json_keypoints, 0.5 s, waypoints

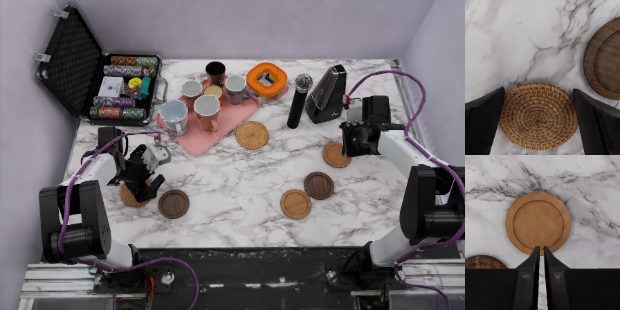R 353 -298 57, 51 11 -85, 18 -98 -1, 5. L 270 294 18, 30 -45 -84, -85 -53 -2, 81. Camera -165 47 947, 49 -1 -87, -1 -100 0
{"right": {"points": [291.8, -311.3, 159.5, 350.4, -286.1, 57.1, 355.1, -310.8, 56.8]}, "left": {"points": [234.8, 347.4, 119.8, 227.6, 267.2, 17.5, 313.1, 320.5, 19.4]}}

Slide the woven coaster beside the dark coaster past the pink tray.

{"left": {"points": [216.6, 352.5, 134.0, 207.4, 273.0, 31.1, 291.8, 329.7, 30.0]}}
